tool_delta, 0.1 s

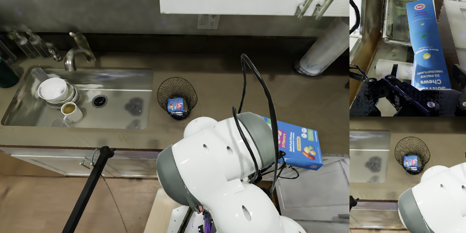R 434 772 217, 87 -9 48, 12 99 -3, 88. Camera 813, 0 88 47, 100 0 0

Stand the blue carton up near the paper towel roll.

R506506512498501499499
